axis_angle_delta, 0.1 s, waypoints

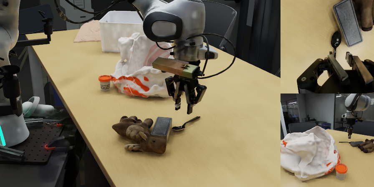R 586 -13 68, -1 -1 -100, -80 60 0, 41. Camera 471 -1087 591, -2 92 -40, 100 2 0

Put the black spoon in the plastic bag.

position: 1.0 0.3 -0.1; rotation: 0.38 -0.41 0.83 1.3; gripper: 4.2
